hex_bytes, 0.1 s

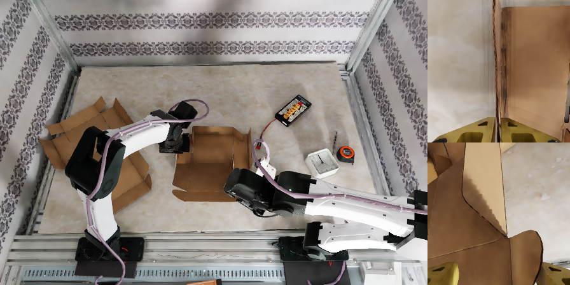R 58 795 303, -32 85 42, 80 48 -36, 49. L -147 922 512, -6 97 25, 100 7 -1, 1. Camera 966, -1 87 50, 100 2 0

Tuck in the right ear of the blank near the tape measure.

8057F68007A97FD77F767800800800800800800FFF
